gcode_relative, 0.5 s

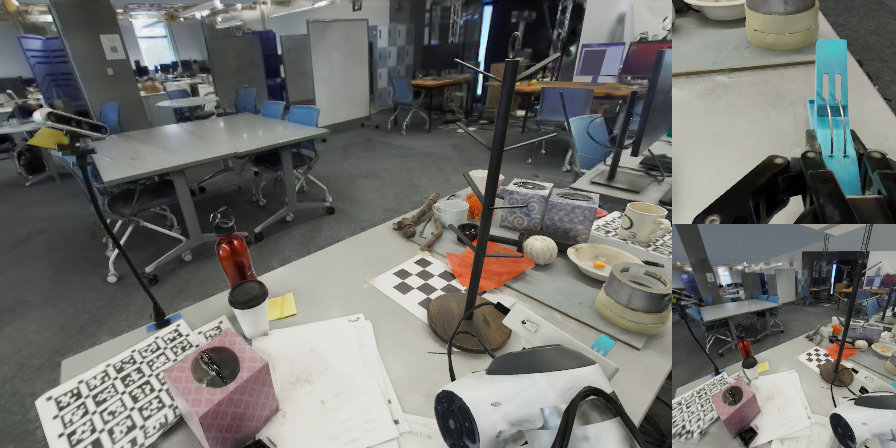R 482 -64 32, -17 -90 -39, -98 19 -1, 23. Camera 441 472 539, 70 -55 -46, -64 -77 -6

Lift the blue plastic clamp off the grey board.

G91 G1 X-0.2 Y-0.8 Z-0.4 A0.1 B0.0 C-0.1 S0.0
